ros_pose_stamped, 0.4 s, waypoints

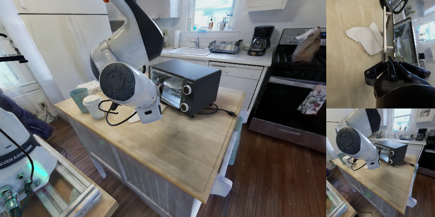R 431 -262 136, 77 29 -57, 63 -20 75, 0. Camera 12 -556 420, 71 45 -54, 51 -86 -5
pose: {position: {x: 0.4308, y: -0.2625, z: 0.1355}, orientation: {x: 0.646, y: 0.607, z: 0.428, w: 0.177}}
gripper: {position: 0.0000}

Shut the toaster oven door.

pose: {position: {x: 0.5023, y: -0.2880, z: 0.1867}, orientation: {x: 0.661, y: 0.598, z: 0.422, w: 0.168}}
gripper: {position: 0.0003}
